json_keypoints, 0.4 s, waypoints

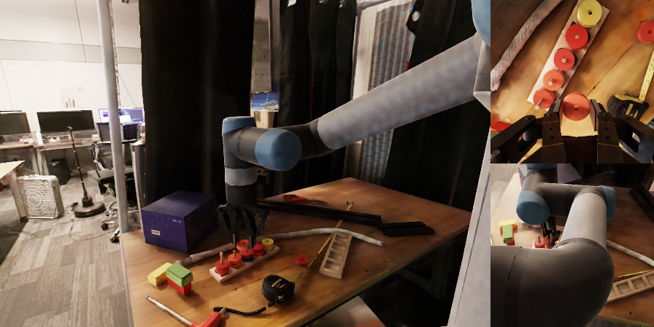R 456 125 106, 0 0 -100, -85 -53 0, 33. Camera -8 447 444, 79 -57 -24, -59 -81 -3
{"arm": {"points": [455.6, 125.1, 226.4, 477.9, 138.8, 106.3, 433.1, 110.9, 106.4]}}

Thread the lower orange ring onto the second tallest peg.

{"arm": {"points": [499.2, 126.3, 193.6, 507.9, 131.6, 73.6, 490.9, 120.9, 73.6]}}
